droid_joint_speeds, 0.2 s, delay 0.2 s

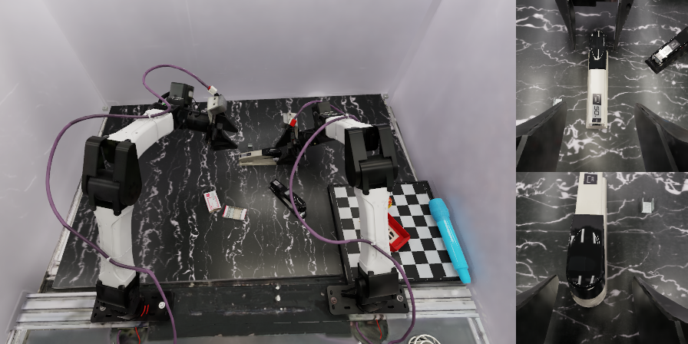R joints 7 138 99 -32 -68 -69, 468 -105 36, 1 93 -37, 100 -1 0, 66. L joints -15 128 103 -27 66 48, 459 36 141, 0 -95 -32, -100 -1 3, 62. Camera -129 -37 835, 55 0 -84, -3 -100 -2

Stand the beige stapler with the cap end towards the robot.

[0.00, 0.00, 0.00, 0.00, 0.00, -0.01, 0.29, 0.00, 0.00, 0.00, 0.00, 0.00, 0.00, 0.33]
